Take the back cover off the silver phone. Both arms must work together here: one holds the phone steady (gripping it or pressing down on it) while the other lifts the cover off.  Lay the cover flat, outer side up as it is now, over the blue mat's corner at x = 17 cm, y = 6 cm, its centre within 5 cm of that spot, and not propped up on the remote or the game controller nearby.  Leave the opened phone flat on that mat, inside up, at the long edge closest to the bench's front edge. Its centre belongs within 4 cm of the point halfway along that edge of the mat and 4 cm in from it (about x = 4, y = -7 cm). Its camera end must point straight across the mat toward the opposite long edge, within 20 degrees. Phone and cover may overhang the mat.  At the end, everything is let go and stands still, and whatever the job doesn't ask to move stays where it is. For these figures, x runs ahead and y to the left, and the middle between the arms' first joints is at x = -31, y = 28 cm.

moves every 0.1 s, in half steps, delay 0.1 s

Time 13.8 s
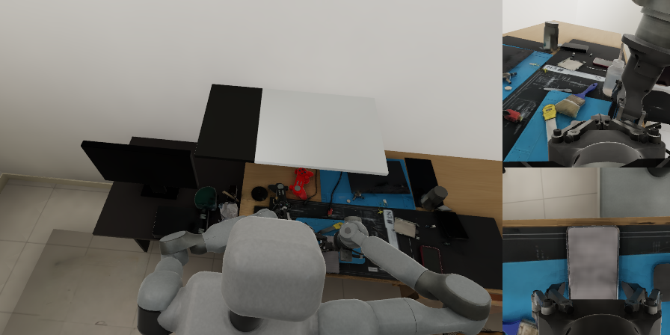C557 R593825353502599513401501510086e640706279 L586808363591540495503481402000e437771337

L488554528520512524500e518442559
L485544532520510522500e517448547
L485534530514508517500e513458536
L485526524511504512500e508470525
L490516517506502507500e503482514
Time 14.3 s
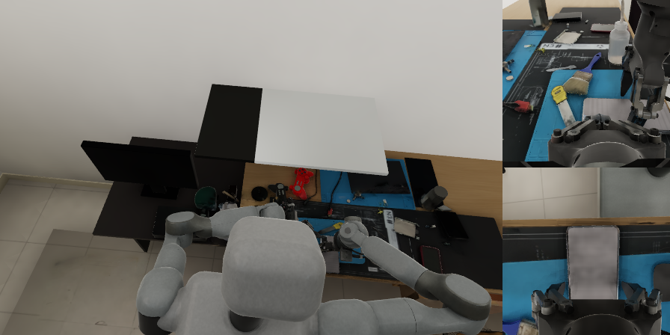C557 R593825353502599513401501510086e640706279 L584818369582557494495497400000e441758349

L495508505e501494506
L499502504
hold
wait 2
L515514501
L531526501
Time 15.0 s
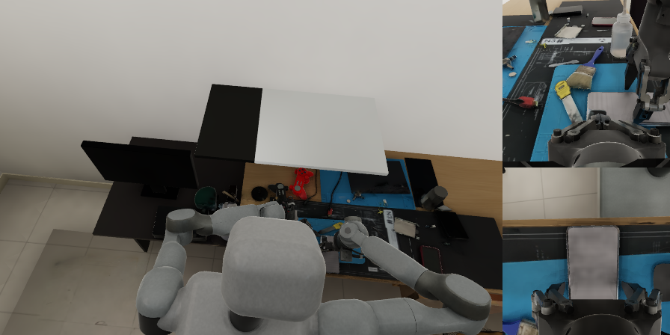C557 R593825353502599513401501510086e640706279 L584819371581559494494499400000e442756351

L522522499
L511526502
L511528504
L510524500
L500520500e505496503
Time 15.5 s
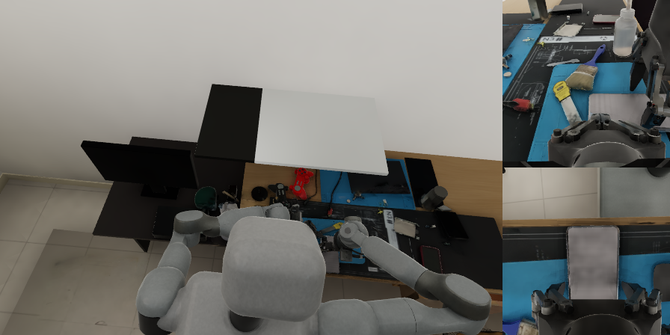C557 R593825353502599513401501510086e640706279 L589824371581558494494499400000e448757350

L492520502e499494504
L490518502
L489516505
L487518505
L487522505
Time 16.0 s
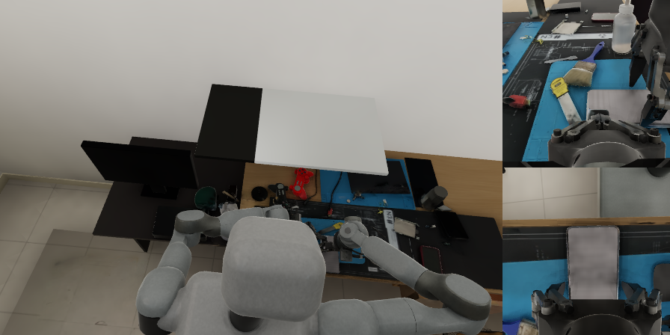C557 R593825353502599513401501510086e640706279 L589826370582557494493499400000e449757350

L484526504
L482528502
L482530502
L482530502499498506500
L482530502499498506500
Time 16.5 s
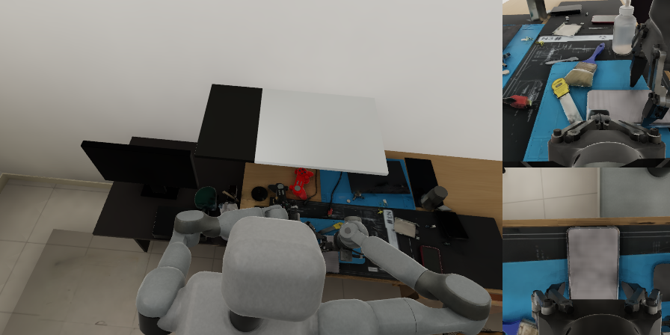C557 R593825353502599513401501510086e640706279 L589827371583556494493499400000e448757350

L482530502499498506500
L482530502499498506500
L482530502499498506500
L482530502499498506500
L482530502499498506500
L482530502499498506500
R500498500500500500493 L482530502499498506500
R500498500500500500493 L482530502499498506500
R500498500500500500476 L482530502499498506500
R500500500500500500479 L482530502499498506500
R500500500500500500486 L482530502499498506500
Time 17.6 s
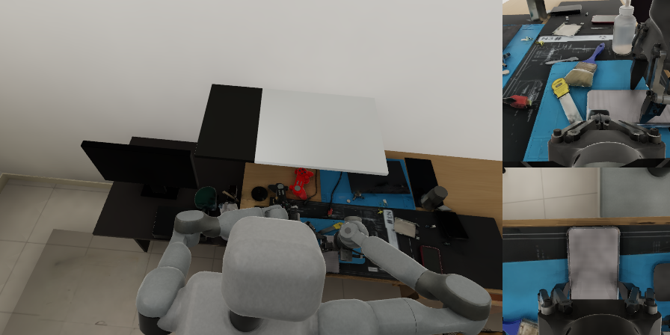C557 R593825353502599513401501510071e640706279 L589827371583556494493499400000e448757350

R502500500500500500492 L482530502499498506500
R502500500500500500492 L482530502499498506500
R500500500500500500492 L482530502499498506500
R500498500 L482530502499498506500
R500494500 L482530502499498506500
R502490500 L482530502499498506500
R500488500 L482530502499498506500
R498484500 L482530502499498506500
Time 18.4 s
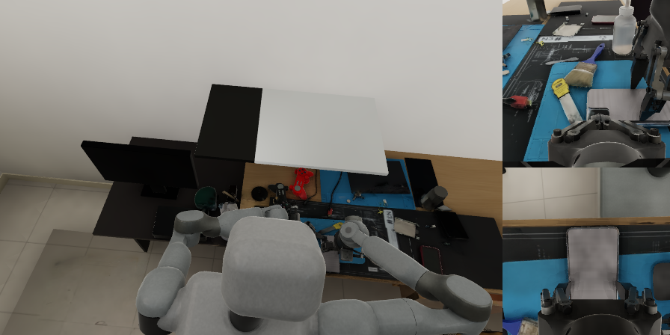C557 R594824353502599513401501510069e640706278 L589826371583556494493499400000e448757350

R498478500 L482530502499498506500
R498472500 L482530502499498506500
R499470502 L482530502499498506500
R499480504 L482530502499498506500
R499492504 L482530502499498506500
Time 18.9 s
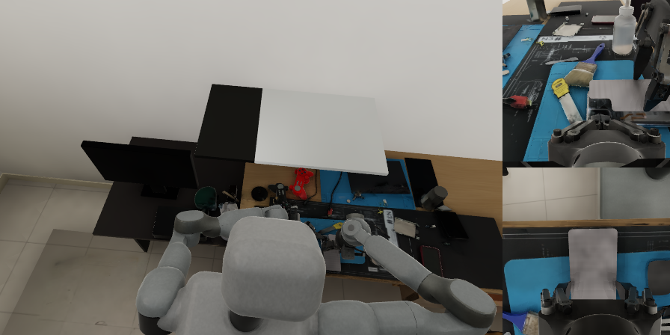C557 R594819353502599512401501510069e640706276 L589827371583556494493499400000e448757350

L482530502499498506500
L482530502499498506500
L482530502499498506500
L482530502499498506500
L482530502499498506500
L482530502499498506500
L490514500499498506500
L496496501499498506500
L484476502499498506500
L472456505
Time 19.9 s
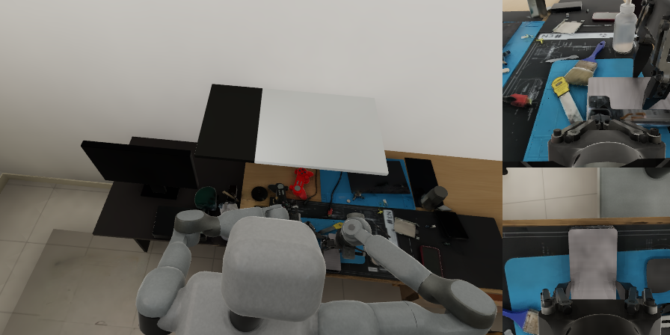C557 R593818353502599513401501510069e640706276 L588826371581559494494498400000e447756351

L452426507
L437410505
L429404503501500498540
L428402499501502498540e414440518
L427402497501502498540e415430516
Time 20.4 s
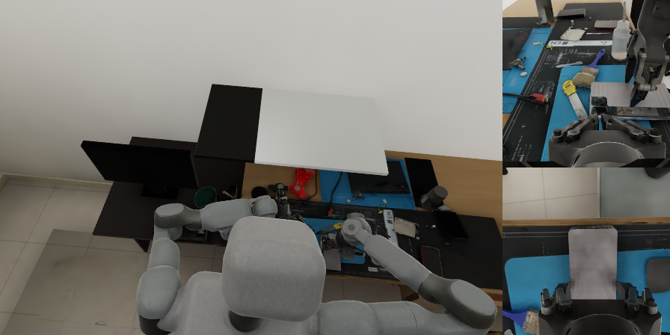C557 R593818353502599513401501510069e640706276 L573808372580559495495498400017e431749353

L424406502504502499540
L425410495502502500540
L428408499500500500537
L440418500501500498522e438428498
L451432499501500498510e449426500
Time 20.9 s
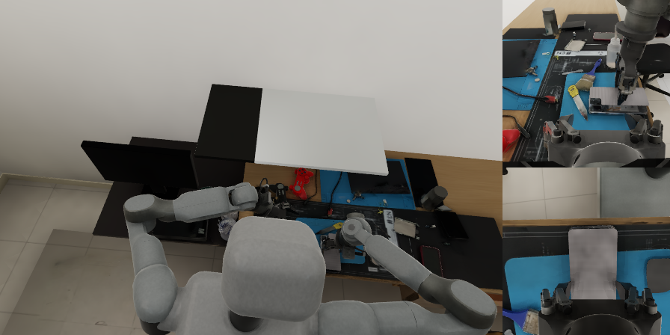C557 R593818353502599513401501510069e640706276 L553786373581559495495498400083e412735354

L471468499
L491492498
L499502494
hold
hold
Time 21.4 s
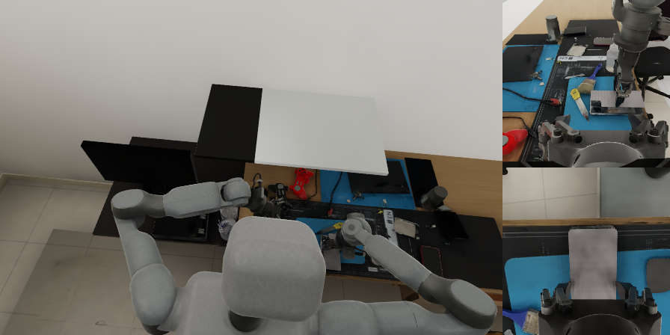C557 R593818353502599513401501510069e640706277 L549779373581559495495499400089e406726354

hold
R483498525
R466498549
R463496562
R463500560
R459502563
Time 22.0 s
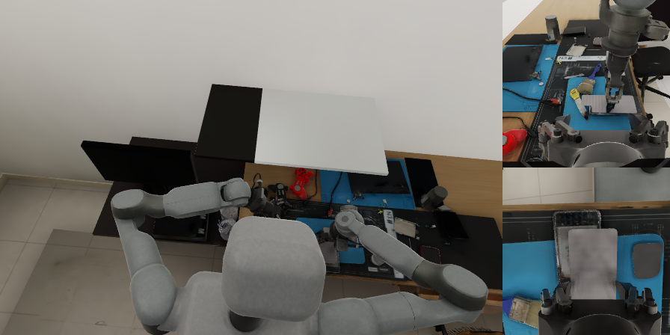C557 R587817362501599513401500511069e638705287 L549779373581559495495499400089e406726354

R460504559
R460508557
R458510557e465482584
R458510555e464480581
R463512554
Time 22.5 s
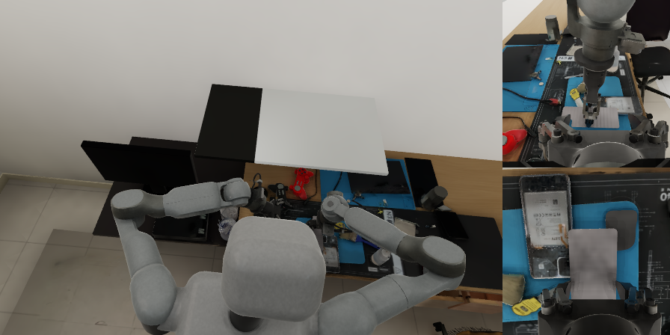C557 R577818376501599513401500511069e632703306 L548779373581559495495499400089e405726354

R466516549
R470520538
R474516531
R482512521
R487514515e481492525
